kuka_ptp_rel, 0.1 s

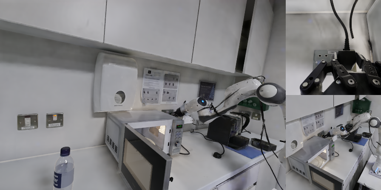R joints -22 21 31 -105 -91 170 87, 760 145 198, 83 2 -56, -2 100 0, 47. Camera -119 960 484, 86 -51 -10, -50 -86 10

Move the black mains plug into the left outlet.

PTP_REL {A1 -0.03, A2 0.41, A3 0.16, A4 0.46, A5 0.23, A6 -0.17, A7 -0.45}
GRIP(6.7)
